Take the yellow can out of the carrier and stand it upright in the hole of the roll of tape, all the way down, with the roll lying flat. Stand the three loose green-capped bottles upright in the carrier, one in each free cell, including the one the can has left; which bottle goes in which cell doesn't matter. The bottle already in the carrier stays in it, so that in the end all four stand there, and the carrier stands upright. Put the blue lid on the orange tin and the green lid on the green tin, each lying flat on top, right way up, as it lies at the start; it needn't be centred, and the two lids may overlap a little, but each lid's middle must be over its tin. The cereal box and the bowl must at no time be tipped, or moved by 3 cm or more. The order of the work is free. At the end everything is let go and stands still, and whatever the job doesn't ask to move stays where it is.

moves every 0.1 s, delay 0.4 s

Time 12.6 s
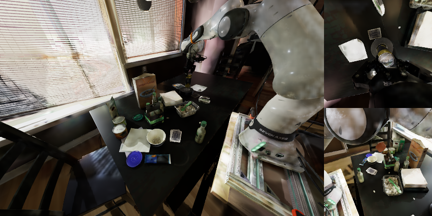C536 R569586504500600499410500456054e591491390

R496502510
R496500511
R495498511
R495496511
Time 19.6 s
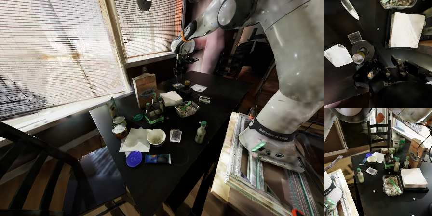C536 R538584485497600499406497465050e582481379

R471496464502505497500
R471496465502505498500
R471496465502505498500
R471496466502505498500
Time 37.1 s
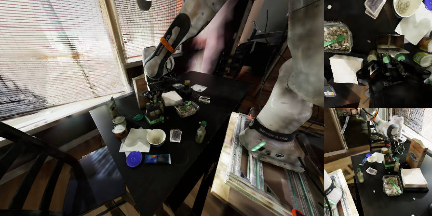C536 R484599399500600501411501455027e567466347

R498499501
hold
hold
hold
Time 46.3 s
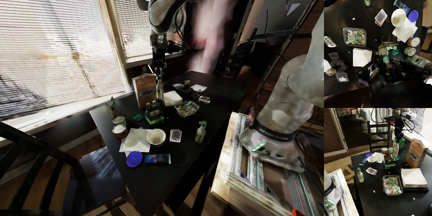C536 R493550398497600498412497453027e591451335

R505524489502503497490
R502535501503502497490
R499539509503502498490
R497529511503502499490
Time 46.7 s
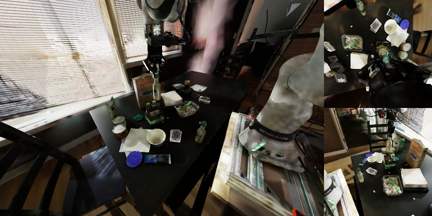C536 R491547385498600498412497453027e593450332

R495524512503502499490
R495518512503502499490
R496515512503502499490
R496513512503502499490
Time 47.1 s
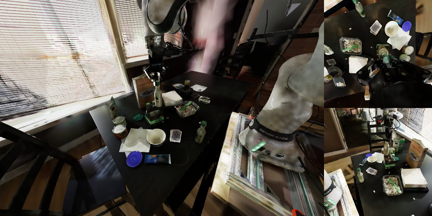C536 R492559383499600497412498453027e591450332

R497511512503502499490
R497508512503502499490
R498506512503502500490
R498504512504502500490
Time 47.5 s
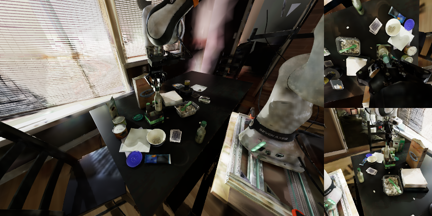C536 R491566384500600497412498453027e588452334

R498504512503502499490
R499501511503502499490
R499500511503502499490
R498500511503502499490
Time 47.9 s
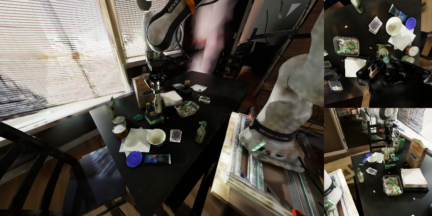C536 R490570385499600498411498454027e586453335

R499498511503502499490
R499497510503502499490
R499496510503502500490
R499495510503502500490
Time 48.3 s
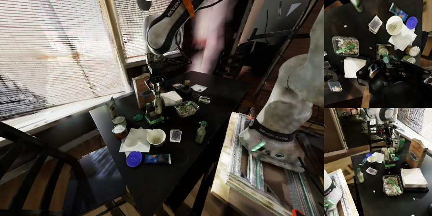C536 R490572385500600497411499454027e585453336

R499495510503502499490
R500495510503502499490
R499495509503501499490
R498495506
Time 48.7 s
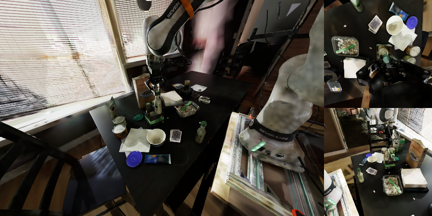C536 R490572385499600498411498454027e585453336

R497495504
R498497501
hold
hold
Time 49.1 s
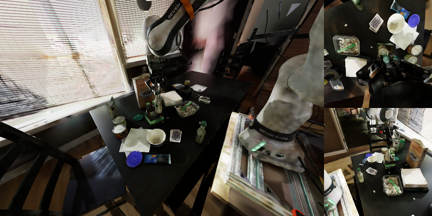C536 R490572387500600501411500455027e585453336

hold
hold
hold
hold
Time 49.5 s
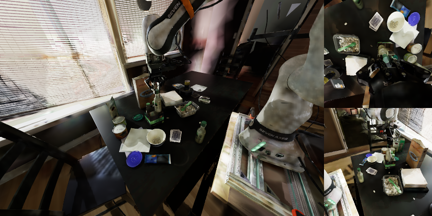C536 R489571387500600501411500455027e585453336

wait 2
R499500501
R497501502
R497502502
R497504501
R498506501
R498508501
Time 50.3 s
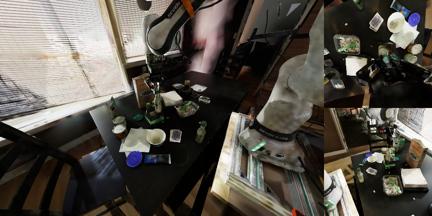C536 R490571388500600501411501455027e584453336

R497509501
R497510502
R496509502
R496509502
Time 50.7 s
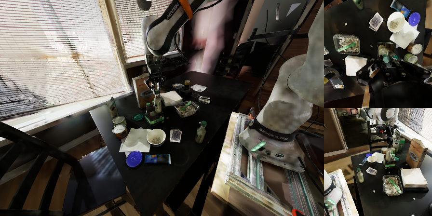C536 R489572388501600500411501455027e584454337

R495510502
R495511502
R494511503501500503490
R494512503501500503490
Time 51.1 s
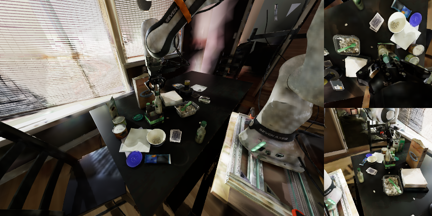C536 R490575387502600500411502455027e582455338

R495512503501500503490
R495512502501500503490
R496512502501500503490
R496512501501500503490
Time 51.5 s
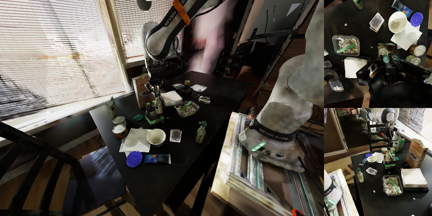C536 R490577388503600499411502455027e581455338

R496513501501500503490
R496513501501500503490
R497513501501500503490
R497513501501500503490
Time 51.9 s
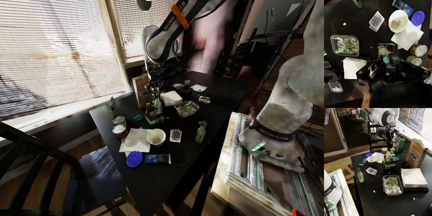C536 R489580388503600499411502455027e579456339

R498512501501500503490
R498511500501500503490
R498511500501500503490
R498512500501500503490
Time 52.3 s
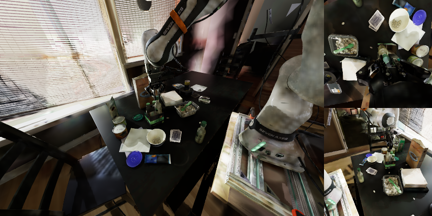C536 R489584388503600499411502455027e578457340

R498512500501500503490
R499513500502500503490
R499513500502500503490
R499513500502500503490
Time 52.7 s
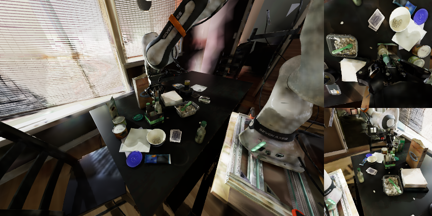C536 R489586388503600499411502455027e577458341

R499513500501500503490
R500513500501500503490
R500513501501500503490
R500513500501500503490
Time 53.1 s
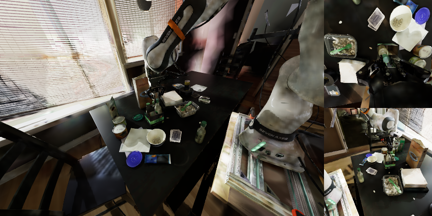C536 R489589388503600499411502455027e575459342

R500512500502500503490
R500512500502500504490
R500512500502500503490
R500512500501500503490
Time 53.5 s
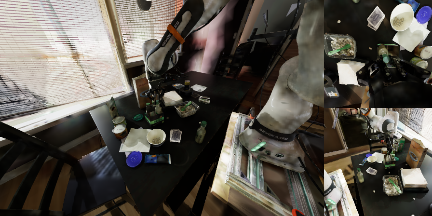C536 R489592388503600499411502455027e574460342

R500511500501500503490
R500511500501500503490
R501512500501500503490
R501512500501500503490
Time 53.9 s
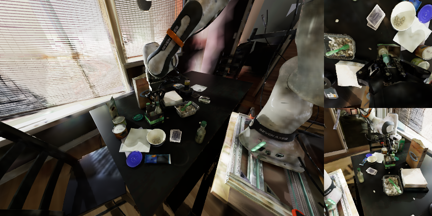C536 R489595388503600499411502455027e573461343

R501509500502500503490
R501506499502500503490
R501503499502500503490
R501502499501500503490
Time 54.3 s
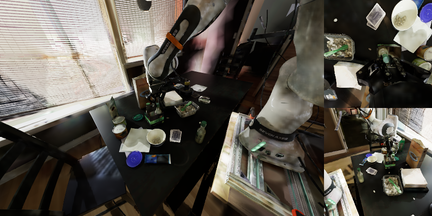C536 R489598388503600499411502455027e571462344

R501501499501500503490
R501501499501500503490
hold
hold
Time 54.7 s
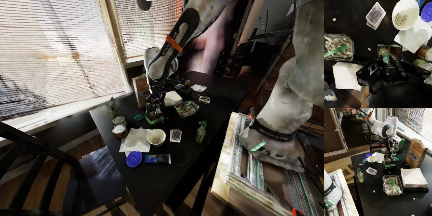C536 R489599388503600499411502455027e571462344

hold
hold
hold
hold
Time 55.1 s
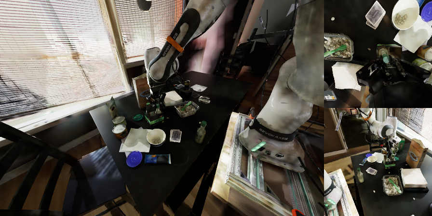C536 R489599388501600500411501455027e571462344

hold
hold
R500500500500500500514
R500500500500500500513
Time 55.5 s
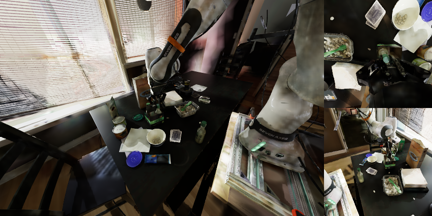C536 R489599388500600500411500455027e572462344

R500500500500500500513
R501500500500500500505
hold
hold
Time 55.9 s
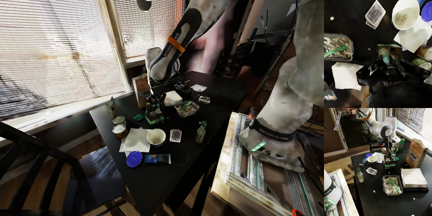C536 R489599388500600501411500455034e572462344

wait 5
R500485499
R501470498
R511462492499497498500
R523459484497495496500
R534466476496492495511
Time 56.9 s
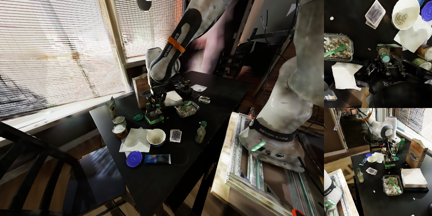C536 R489599388500600501411500455040e573461343

R541473471496491495511
R545482468495490495508
R547487466495490494500
R547489466495489494500
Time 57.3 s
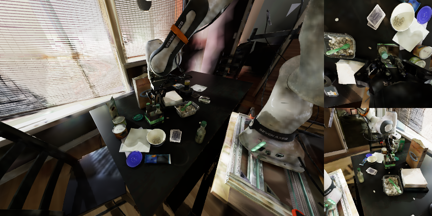C536 R493588385500600500413500451047e580456339

R547489467495489494500
R546489468496489495500
R546489469496490495500
R546489468496490495500
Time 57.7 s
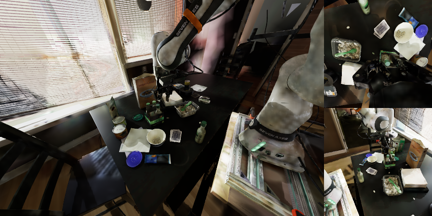C536 R505584376505600496419501442051e589452334

R546489468496489495500
R545488468496489495500
R545488468496489495500
R545488469496489495500
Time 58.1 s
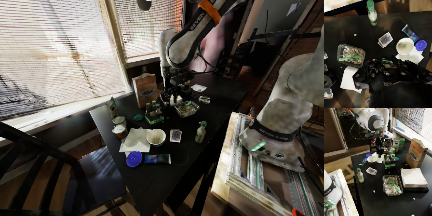C536 R517583368509599492425502434051e598449328

R545488469496490496500
R544489470496490496500
R544490470496490496500
R544491470497489496500
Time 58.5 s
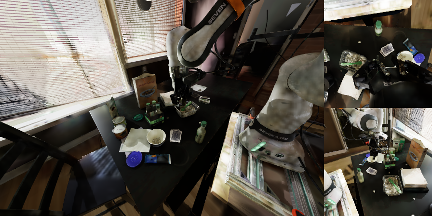C536 R530582359514598490433502426051e607447323

R542495472497490496500
R537497475497491496500
R531499480498492497500
R522503486498494497500
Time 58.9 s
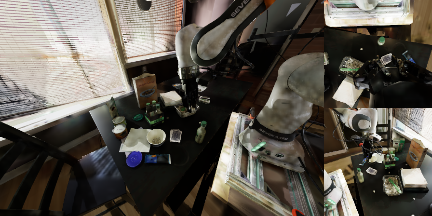C536 R541581351518597487440501420051e616447318

R515506490499495497500
R510508494499496497500
R506508496499497498500
R502508498500497499500
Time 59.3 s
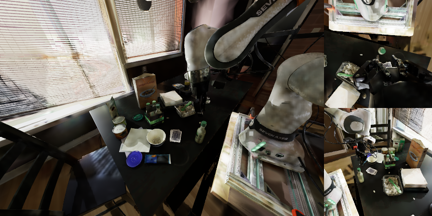C536 R550582344522597486447500415051e624447315

R500508499
R498508500500498499500
R497508500
R495509501
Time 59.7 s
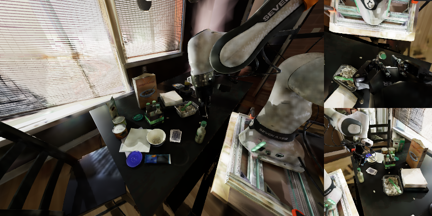C536 R554585342524596485449500414051e625447314

R494508502
R494506502
R494504502
R494502502
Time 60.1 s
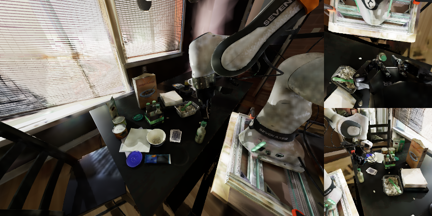C536 R555587341525596485450499413051e624447315

R494501502
R494500502
R495499502
R496499502
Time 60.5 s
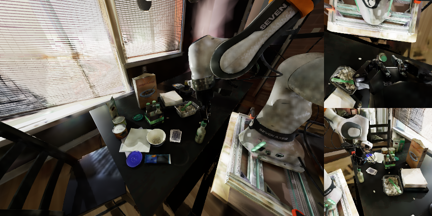C536 R555589341525596485451499413051e622447315

R498499502
hold
hold
R502499501
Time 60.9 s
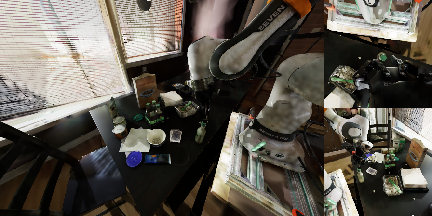C536 R554589342525596486451500413051e621447316

R502499501
R502499501
R502499501
hold
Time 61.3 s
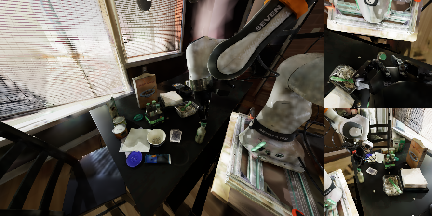C536 R553589342525596486451500413051e620447316

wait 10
R501508500
R501515501
R501518501
R499522502
R498523502
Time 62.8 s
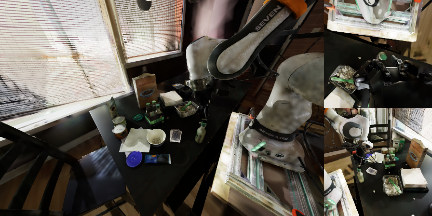C536 R554589342525596485451500413051e620447316

R497523502
R497522502
R497520502
R497519502
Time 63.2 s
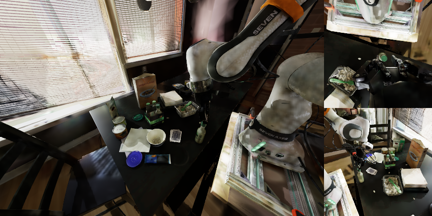C536 R555592342526595485451500413051e617447317

R497518502
R497517502
R497514502
R497512502
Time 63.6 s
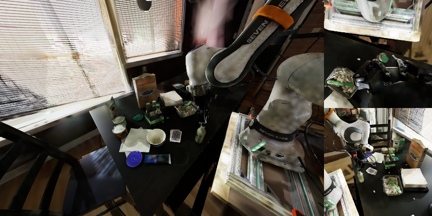C536 R555596342527595485451500413051e613446319

R497510502
R497509502
R497508502
R497508502
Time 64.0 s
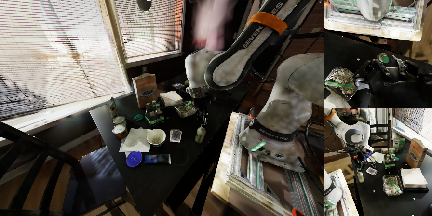C536 R555597342527595485451500413051e611446320

R498507501
R500505501
R500503500
hold
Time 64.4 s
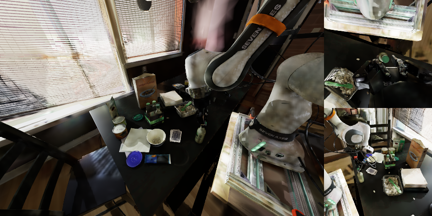C536 R554598342526595485451500413051e610446321

hold
hold
hold
R500499500500499500460
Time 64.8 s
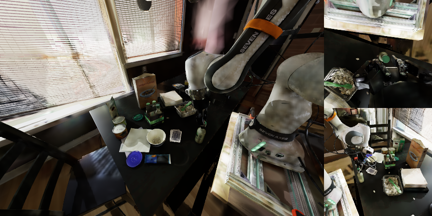C536 R554600342526596486451500413051e608447321

R500499500500499500460
R500499500500499500460
R500499501500499500464
R500499501500500500474
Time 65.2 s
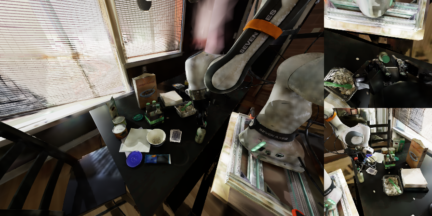C536 R554600342525596486451500413047e608447321

R500499501500500500474
R500499501500500500474
hold
hold
